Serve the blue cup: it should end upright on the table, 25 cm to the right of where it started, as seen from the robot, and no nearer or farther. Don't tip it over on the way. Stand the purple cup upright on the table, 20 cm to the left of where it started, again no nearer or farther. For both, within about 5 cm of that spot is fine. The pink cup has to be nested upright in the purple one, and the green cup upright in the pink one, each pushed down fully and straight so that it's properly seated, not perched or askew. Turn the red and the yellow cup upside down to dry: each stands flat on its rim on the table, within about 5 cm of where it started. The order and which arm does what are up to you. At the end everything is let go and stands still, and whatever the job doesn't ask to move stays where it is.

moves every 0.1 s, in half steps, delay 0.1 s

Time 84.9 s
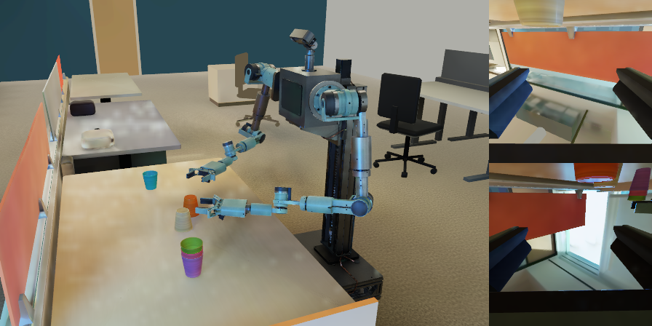C521 R439692706450498413587500450073e518684848 L449694641401498510489500401074e606680609 E500551

done
